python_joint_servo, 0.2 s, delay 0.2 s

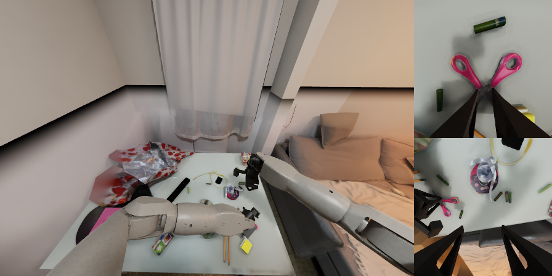R joints -42 -42 58 90 30 -53 84, 575 -198 164, 0 -1 -100, 97 -24 0, 72. L joints 51 15 -102 -87 95 46 -43, 396 -150 13, 13 -17 -98, -80 -60 -1, 25. Torso joints -206. Base. Camera 154 59 843, 79 0 -61, 1 -100 0
right.servo_j([-0.733, -0.735, 1.017, 1.578, 0.523, -0.926, 1.473])
right.gripper.move(0.072)
left.servo_j([0.895, 0.268, -1.775, -1.520, 1.662, 0.805, -0.743])
left.gripper.move(0.025)
torso.move(-0.206)
base.move(0.000, 0.000, 0.000)

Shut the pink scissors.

right.gripper.move(0.074)
left.servo_j([0.893, 0.269, -1.772, -1.523, 1.668, 0.807, -0.744])
left.gripper.move(0.004)
